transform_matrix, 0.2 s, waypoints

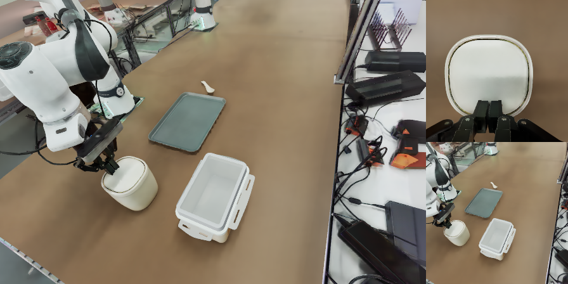R 363 -365 151, 0 0 -100, 0 -100 0, 0. Camera 843 -535 645, -34 56 -76, 91 41 -11
matrix: 1.000 0.002 0.001 0.363 0.002 -1.000 -0.002 -0.365 0.001 0.002 -1.000 0.151; gripper: 0.000

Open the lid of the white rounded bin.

matrix: 1.000 0.000 -0.001 0.363 0.000 -1.000 0.000 -0.366 -0.001 0.000 -1.000 0.151
